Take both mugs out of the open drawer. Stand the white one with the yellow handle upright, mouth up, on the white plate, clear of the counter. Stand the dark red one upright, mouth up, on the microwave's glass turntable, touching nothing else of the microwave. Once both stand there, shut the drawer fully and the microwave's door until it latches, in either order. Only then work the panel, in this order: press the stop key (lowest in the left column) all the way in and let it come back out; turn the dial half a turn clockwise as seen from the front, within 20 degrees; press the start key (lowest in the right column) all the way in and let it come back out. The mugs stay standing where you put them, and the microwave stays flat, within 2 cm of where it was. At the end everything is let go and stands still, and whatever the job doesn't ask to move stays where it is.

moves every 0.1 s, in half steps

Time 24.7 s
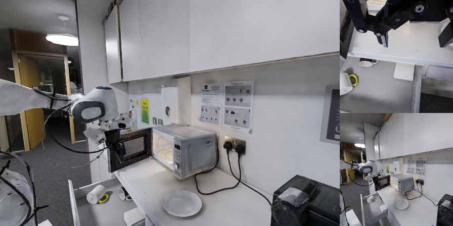C508 R436583440504598521429488569088e339514351

R480514515497498499500
R457530531492494496500
R439542545490492495500
R450534539494496494500
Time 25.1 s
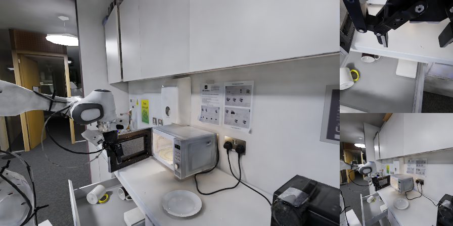C508 R430587444504598518426491566088e339514352

R450534539494496494500
R447536538494496494500
R439540545494494494500
R451532537496496493500
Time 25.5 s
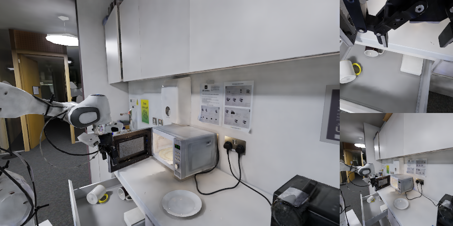C508 R422593450505599513423496564088e339514352

R449534538496496493500
R446536541494496494500
R438542548494496494500
R452534541494498496500
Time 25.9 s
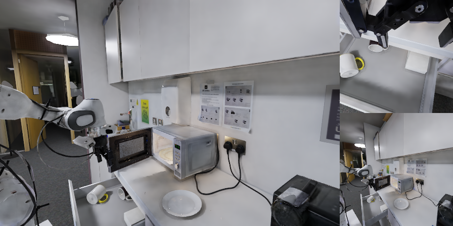C508 R415597454508599510421500561088e339514353

R451538543494498496500
R448540546495496497500
R439546553492496496500
R451536543495496497500
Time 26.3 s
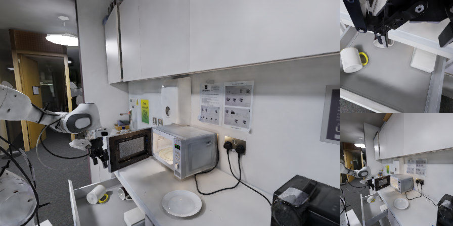C508 R407603460510599506419505558088e340512355

R449538544495496497500
R446540547495496497500
R438544554492496496500
R449536544495498497500
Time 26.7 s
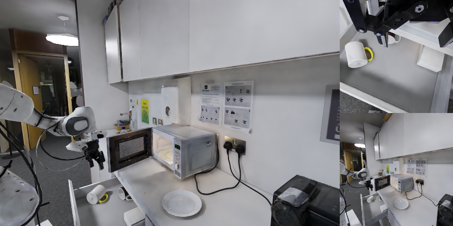C508 R398609467512599502416509554088e343510360

R448538548493496498500
R448538553493496498500
R440542561491494497500
R453532551493496498500
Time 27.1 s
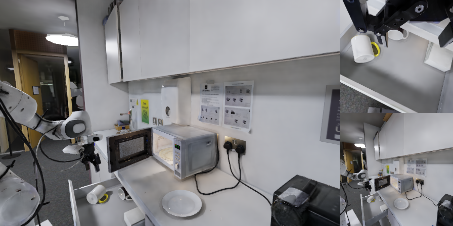C508 R389616472514599498415513550088e345508367

R457536554491496499500
R460542557491496497500
R456548565488494495500
R453556570486492496500
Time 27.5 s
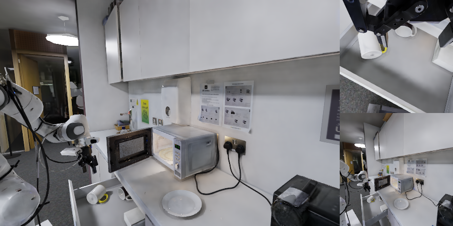C508 R382622478515599494413516546088e349507376

R454562574487492498500
R459564574485492501500
R464568577485492501500
R468572578484494503500
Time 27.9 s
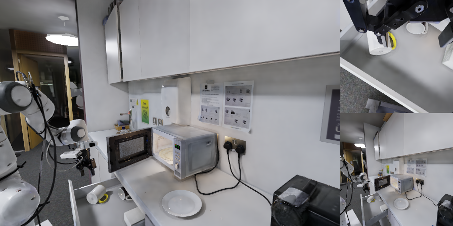C508 R375631485517598488411520540088e355506391

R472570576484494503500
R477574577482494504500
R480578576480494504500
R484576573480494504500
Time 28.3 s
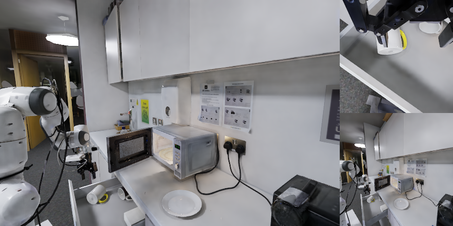C508 R372642494516597482408521534088e365510408

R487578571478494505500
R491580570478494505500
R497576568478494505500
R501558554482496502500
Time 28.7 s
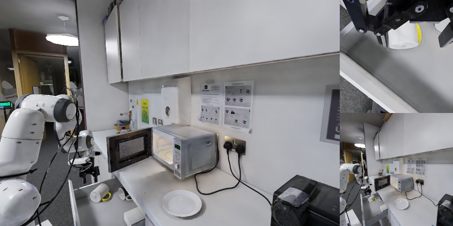C508 R369653502513596474406520528088e373518424

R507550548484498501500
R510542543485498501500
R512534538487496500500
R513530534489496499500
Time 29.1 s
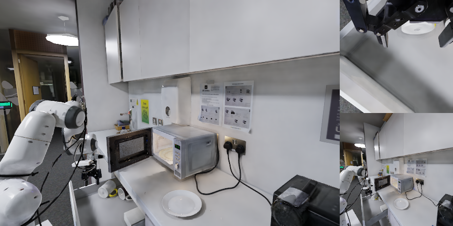C508 R369660506511594469405520526088e376525433

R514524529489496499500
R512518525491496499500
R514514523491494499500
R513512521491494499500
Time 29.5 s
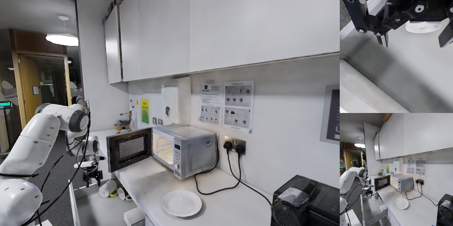C508 R369664509510593465405520525088e378530438

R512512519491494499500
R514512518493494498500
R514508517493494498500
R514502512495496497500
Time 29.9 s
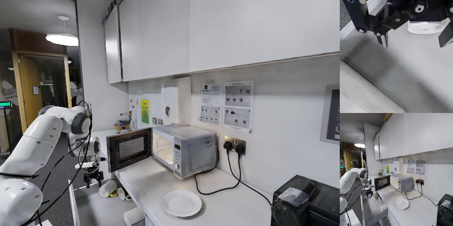C508 R369667511510593464405519523088e379533440

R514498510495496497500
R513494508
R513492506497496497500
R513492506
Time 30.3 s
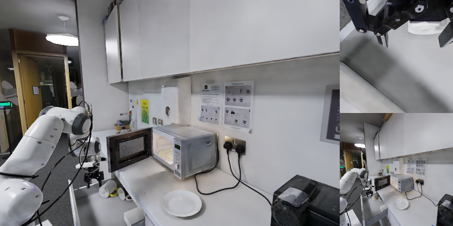C508 R370667512510592463405520523088e379534441

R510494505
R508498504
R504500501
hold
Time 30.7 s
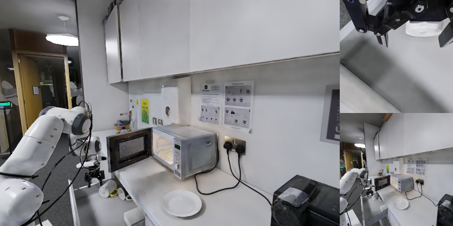C508 R371666512512592462405521522088e378534441

hold
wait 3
R510496511513498494500
R518492524525496488500
R526492534536496482500
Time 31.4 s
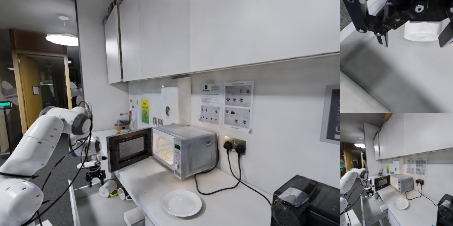C508 R373667515515593467405522520088e378534441

R529488531544496480500
R529486524544498480500
R526486515540498481500
R521486508535500484500
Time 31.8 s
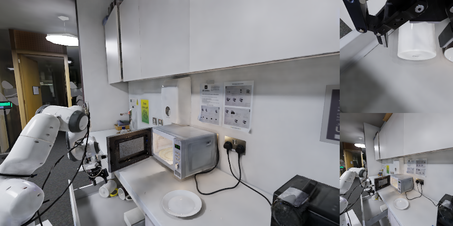C508 R378667522525596486406528521088e376531439

R516488503530502488500
R511490501526502489500
R508492499523502493500
R506494498521502493500
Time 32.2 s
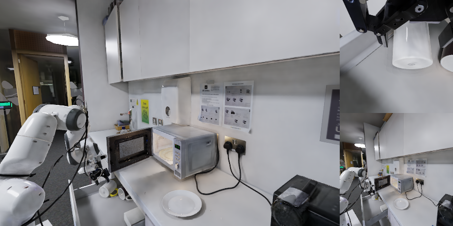C508 R381667525531595497408531523088e375530438

R504494499520502496500
R503492497520502496500
R498492492516504497500
R494490489513504500500
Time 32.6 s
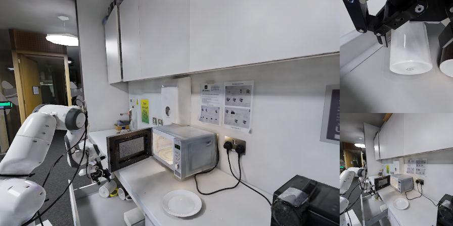C508 R383668527535594503409533524088e374530438

R491488486509504501500
R491488484507504502500
R491488484507504502500
R493490483507504502500
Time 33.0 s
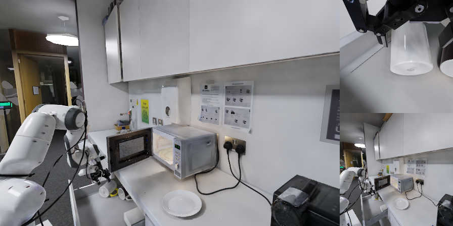C508 R383668527535594503409533525088e374529438

R493490483505502503500
R496492487
R498496492
hold
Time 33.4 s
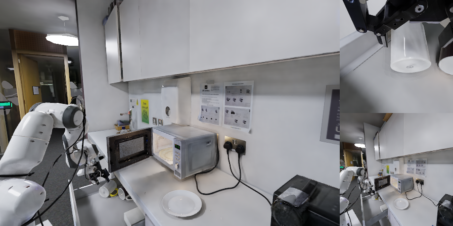C508 R382666525534594505409532526088e373527435

hold
R501504504
R501504504
R501504504
R499504504
R499504504
R499504504
R499504504
R499504504
R499504504
R499504504
R499504504
R499504504
R499502504
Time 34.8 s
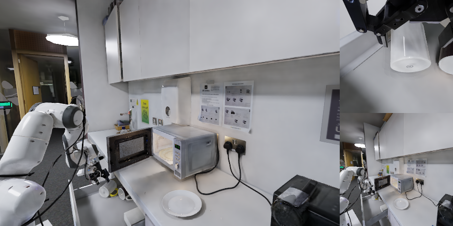C508 R382666525534594505409531527088e373527435

hold
hold
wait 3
R505518496
R511536494
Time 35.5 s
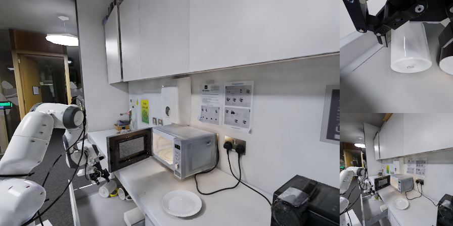C508 R382667525534594505409531527088e373527436

R511536494500498500500
R515540495
R516538499
R513526502
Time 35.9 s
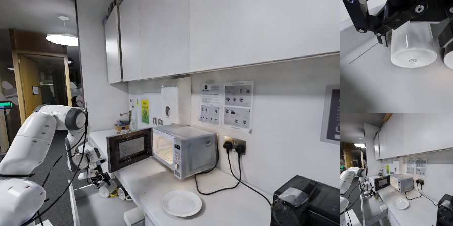C508 R383673524533594505408530525088e375530438

R511524503
R511522503
R509516503
R509516503
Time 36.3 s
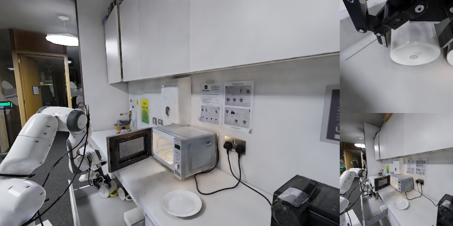C508 R384676524532595504408530525088e376532440

R509516503
R509514503
R509514501
R509516501
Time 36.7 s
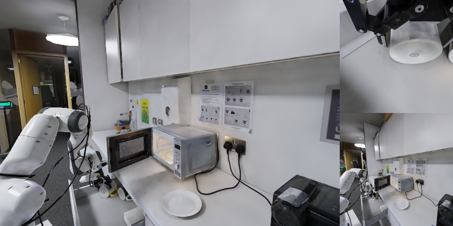C508 R385678523532595504408530525088e376533441

R507512502
R507510502
R506508504
R506504504
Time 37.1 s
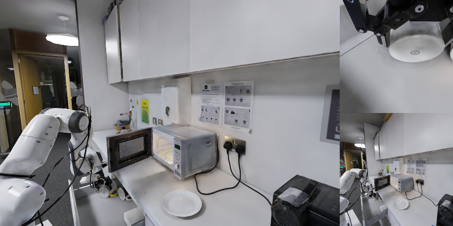C508 R385680523532595504408530525088e376534442

R504502505
R503500503
R503500503
hold
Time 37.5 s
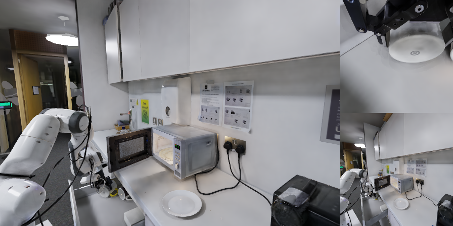C508 R386680524533594505408530525088e376534442

hold
hold
hold
hold
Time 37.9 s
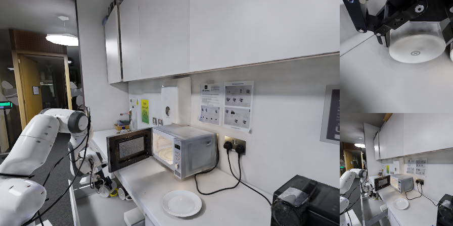C508 R386680524534594506409531526088e375534442

hold
hold
R500500500500498500460
R500500500500498500460
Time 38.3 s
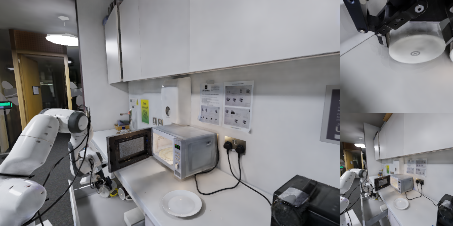C508 R386680524534594506409531526084e375534442

R499500498500500500460
R499500498500500500460
R499500498500500500460
R499500498500500500460
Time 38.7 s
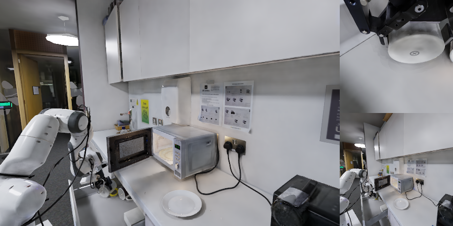C508 R386680524534594506409531526082e375534442

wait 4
R493494477500484500490
R486490458500470500490
R482490443498458501490
R481488428496452501490
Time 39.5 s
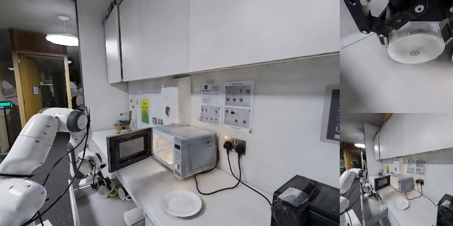C508 R385680523533594511407531516082e375533441

R483492428496450499490
R486494431496448499490
R490496436496448499490
R489500440494448500490
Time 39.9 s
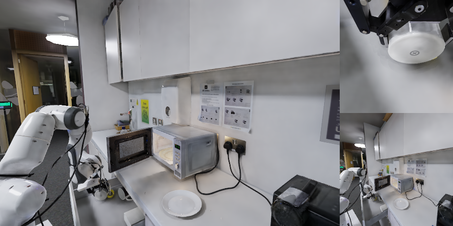C508 R382680516529593521406531490082e375529438

R493500452493462498514
R497500463493476498506
R499500471495488497506
R500498479496492499500
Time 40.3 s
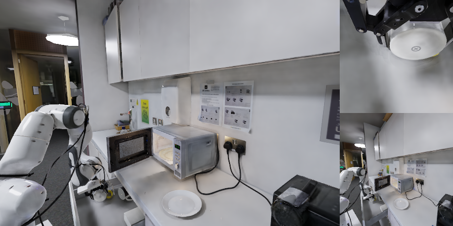C508 R381681512527594522407531479088e375528437

R501492489497494499500
R502490493
R500490494
R501490496
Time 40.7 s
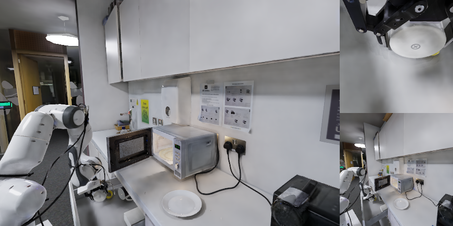C508 R381681511526594522408531476088e375528436

R501490496
R501492497
R502496499
R499494504485506499500
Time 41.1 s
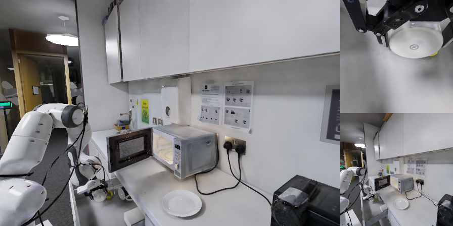C508 R381680510526594522408531476088e375527435

R499490509470510497500
R497490511456512493500
R492488515451512493500
R492496520449512493500
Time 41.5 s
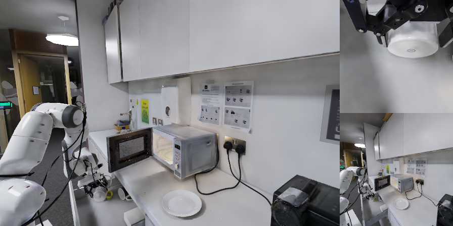C508 R381676510530595501408530476088e374527436

R493508523450514495500
R494526527451514497500
R493540532451516499500
R493544530460514500500
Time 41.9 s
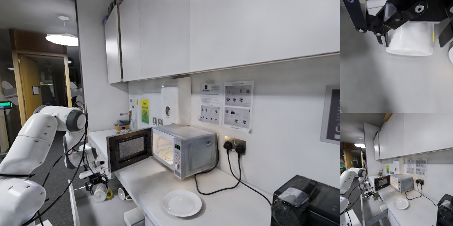C508 R381674510533592480407528475088e374531440

R490542528473510502500
R491534524486506502500
R493526517492504501500
R495516512494504500500
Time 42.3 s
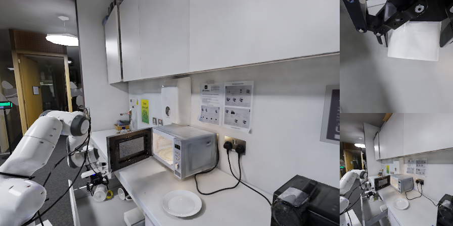C508 R381678512532590470407525475088e374538445

R495512510494504500500
R495510512
R497508511
R499506509
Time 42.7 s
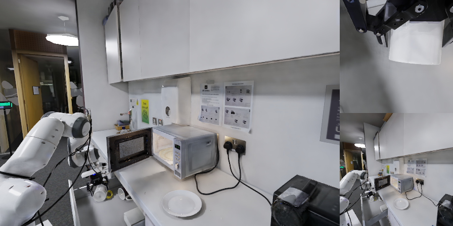C508 R380679514532589468406525475088e375541447

R499504504
hold
hold
R501498497
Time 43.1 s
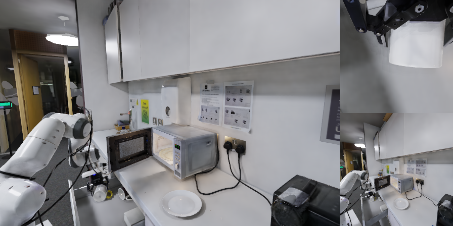C508 R380680514531589468406524476088e375542448

R501496497
R501496497
R501498497
R501498497
R501498497
R501498497
R501498497
R501498497
R501498497
R501498497
R501498497
R501498497
R501498497
R501496502501504497500
R501496508501508497500
R500496513501510497500
R500494519501512496500
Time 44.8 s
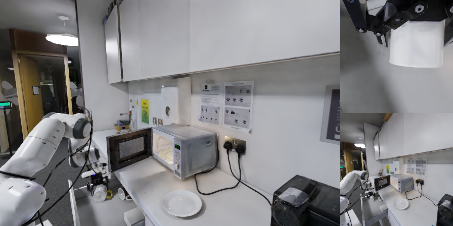C508 R380680514531589467406525478088e375542448

R500494519501510496500
R499498517501506497500
R498502513
R497504511
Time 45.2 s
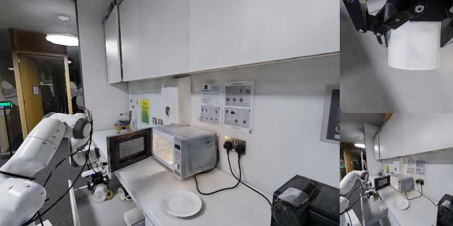C508 R380679515531589467405526481088e375542448

R497504511
R497504511
R497504509
R498504507
R499506504
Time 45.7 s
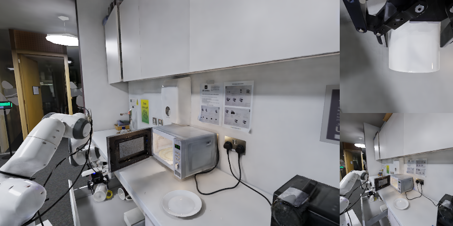C508 R380678516531589467405526482088e375542448

R501506504
R503506501
R503504501
hold
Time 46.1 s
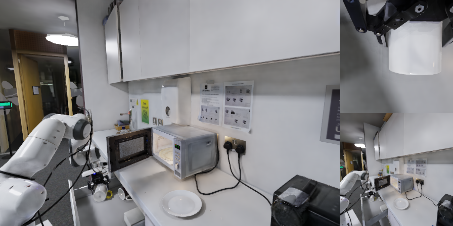C508 R380680517531589467405526482088e375543449

hold
hold
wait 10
R499498498498500501460
R499498498498500501460
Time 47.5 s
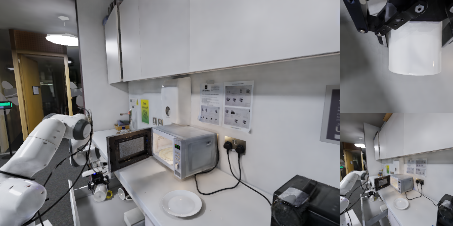C508 R380680517531589467405526482084e375543449

R499498498500500500460
R500498500500500500460
R500498500500500500460
R500498500500500500460
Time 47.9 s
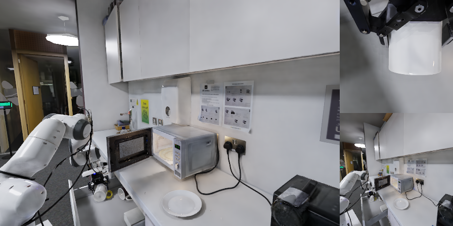C508 R380680517531589467405526482082e375543449

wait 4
R497482499
R496466499
R493434498
R491404499
R495416497
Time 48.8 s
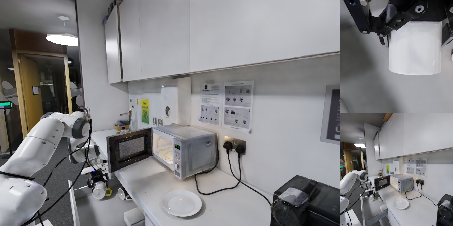C508 R378673517531589466405526483082e374541447

R499438496
R503468491
R504488486
R504496486
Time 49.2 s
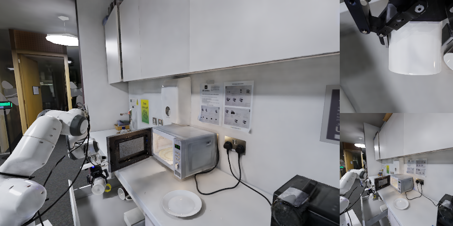C508 R378668517531589466405527483082e373537445

R505494488
R506492492
R505490496
R504492499
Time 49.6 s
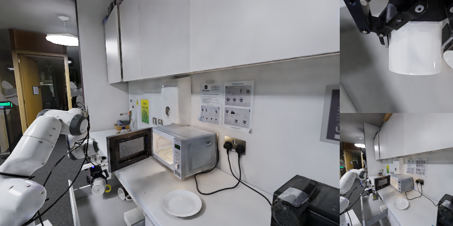C508 R379668516531589466405526482082e373537444

R501496502
hold
R497504503
R497506503
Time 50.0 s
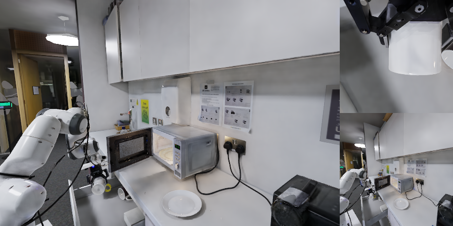C508 R379667516531589466405526482082e373536444

R497506505
R497504505
R499504504
R499504503
